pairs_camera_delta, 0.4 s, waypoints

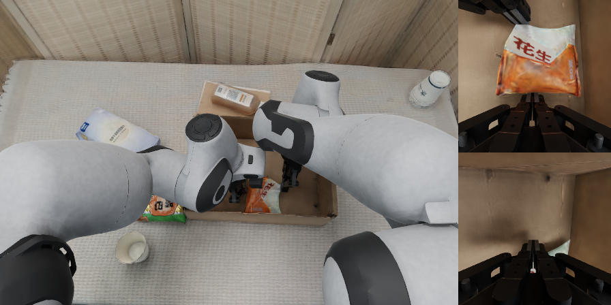R 150 89 874, -11 74 66, -6 66 -75, 1. L 37 97 874, 25 44 86, -11 90 -42, 1. Camera 876, 0 -41 -91

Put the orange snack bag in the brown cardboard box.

R: position x=+16 y=+7 z=-9 rotation rx=+0.5 ry=-1.6 rz=+0.4 grip=+54 | L: position x=-22 y=-6 z=-3 rotation rx=+1.6 ry=+0.6 rz=-1.2 grip=+53
